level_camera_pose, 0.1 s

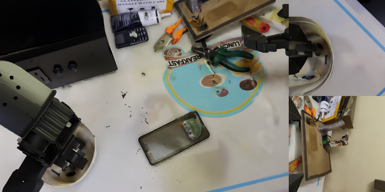R 264 637 413, -38 60 70, 88 0 48, 108. L -165 741 107, 5 100 -2, -86 5 50, 26. Camera 783, 0 94 33, 100 0 0
R566659353462560570588500548108 L459685277505600498414505550026

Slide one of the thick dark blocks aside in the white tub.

L459687276505600498414505550026
